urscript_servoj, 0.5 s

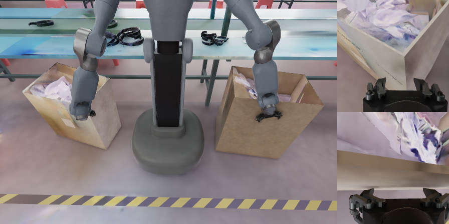R joints -106 60 30 37 28 21 3, -183 -671 -310, 25 -47 -85, -13 -89 45, 103. L joints 108 -73 -49 -37 -35 -35 25, -150 546 -312, 54 30 -79, 36 -93 -11, 61. Camera -964 -7 554, 71 0 -71, 1 -100 0
servoj([-1.8542, 1.0424, 0.5287, 0.6540, 0.4856, 0.3596, 0.0457]) # right
rq_move(0) # right
servoj([1.8768, -1.2788, -0.8533, -0.6440, -0.6081, -0.6104, 0.4439]) # left
rq_move(104) # left

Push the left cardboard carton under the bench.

servoj([-1.8512, 1.0404, 0.5312, 0.6598, 0.4857, 0.3585, 0.0478]) # right
servoj([1.8768, -1.2788, -0.8540, -0.6437, -0.6081, -0.6099, 0.4449]) # left
rq_move(106) # left
